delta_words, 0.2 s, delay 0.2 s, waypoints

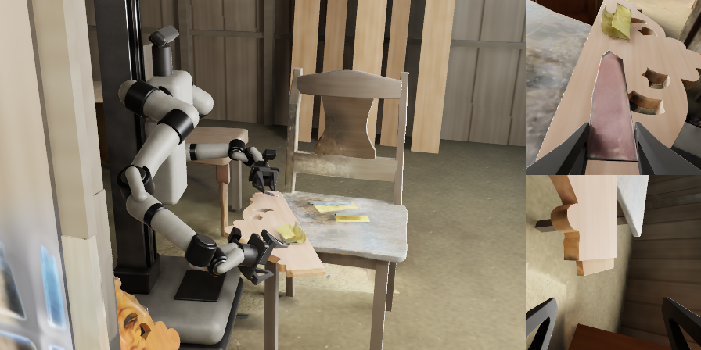R 36 748 1402, 75 40 53, 43 -90 7, 86. L 21 762 1935, 20 34 -92, -95 -16 -27, 36. Camera 827, 0 34 94, 100 0 0

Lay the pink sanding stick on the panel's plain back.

R right 0 tipaway 0 open 1 L right 15 up 1 near 33 tipaway 3 cw 4 tipright 1 close 6
